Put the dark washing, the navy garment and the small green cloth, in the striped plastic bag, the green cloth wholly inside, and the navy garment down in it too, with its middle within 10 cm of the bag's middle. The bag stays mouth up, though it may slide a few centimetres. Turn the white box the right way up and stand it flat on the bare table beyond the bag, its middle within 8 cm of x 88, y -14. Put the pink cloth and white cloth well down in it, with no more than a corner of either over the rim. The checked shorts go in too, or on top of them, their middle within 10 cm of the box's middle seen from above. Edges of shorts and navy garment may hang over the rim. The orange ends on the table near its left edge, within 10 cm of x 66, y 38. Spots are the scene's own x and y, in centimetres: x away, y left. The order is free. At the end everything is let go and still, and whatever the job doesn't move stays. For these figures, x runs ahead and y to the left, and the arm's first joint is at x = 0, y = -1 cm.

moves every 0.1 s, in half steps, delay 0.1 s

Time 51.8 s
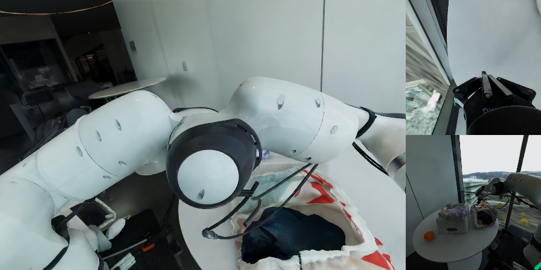C523 R624624333525595519439501579000e492531319

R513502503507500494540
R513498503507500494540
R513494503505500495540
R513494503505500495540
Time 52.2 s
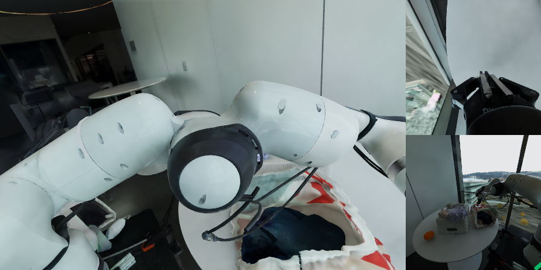C523 R624626332525595519439500579016e492532319

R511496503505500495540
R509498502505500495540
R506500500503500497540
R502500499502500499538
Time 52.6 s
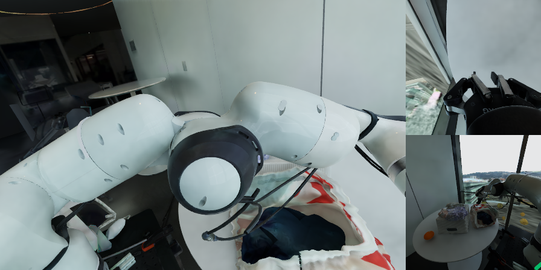C523 R625625333527594521439500579054e492533318

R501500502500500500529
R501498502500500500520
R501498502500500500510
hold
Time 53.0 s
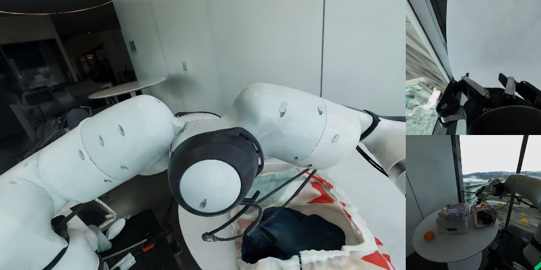C523 R626625333528594521439500579087e493533318

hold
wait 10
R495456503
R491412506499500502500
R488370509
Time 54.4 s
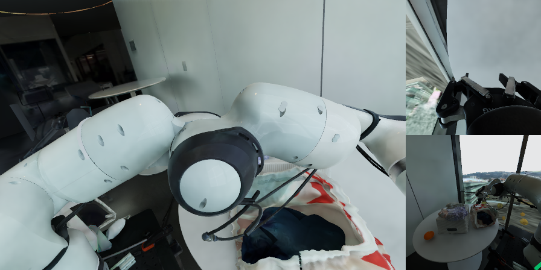C523 R626623333529593521439500579088e492532318

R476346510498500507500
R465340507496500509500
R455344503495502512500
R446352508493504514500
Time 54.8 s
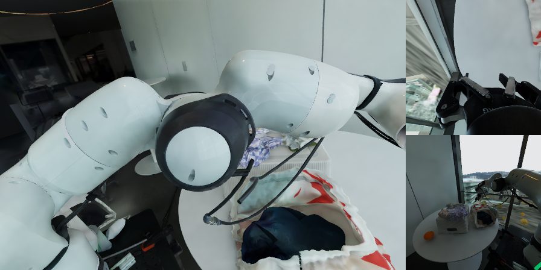C523 R628602336530592523438501578088e491522319

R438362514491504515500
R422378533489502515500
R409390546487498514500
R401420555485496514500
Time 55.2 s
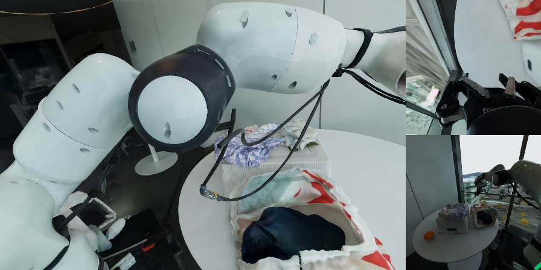C523 R624580341528593523437500577088e487509321

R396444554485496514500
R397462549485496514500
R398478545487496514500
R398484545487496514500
